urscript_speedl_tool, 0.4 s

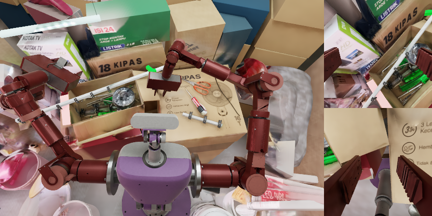R -4 830 551, -19 98 5, 98 19 1, 42. L -384 574 509, 4 61 79, 84 40 -35, 92. Camera 1027, 1 88 48, 100 -1 0

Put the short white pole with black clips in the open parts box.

speedl(in_tool([-0.090, 0.273, 0.005, -0.19, -0.03, 0.30]), a=5) # right
rq_move(139) # right
speedl(in_tool([0.000, 0.000, 0.000, 0.00, 0.00, 0.00]), a=5) # left
rq_move(0) # left
